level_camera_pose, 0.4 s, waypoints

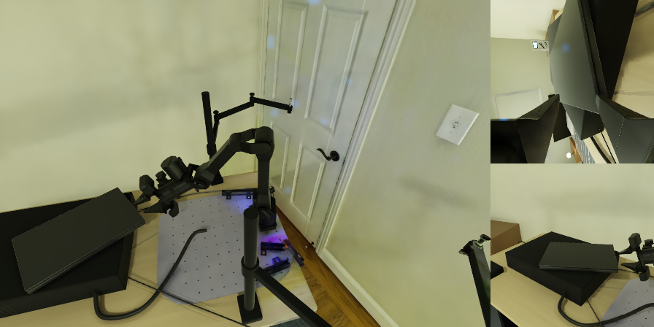R -355 638 554, -88 39 -27, 37 92 12, 46. Camera 771, 0 63 78, 100 0 0
R411659388412539473537592512046

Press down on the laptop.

R412662388412538473537592511046
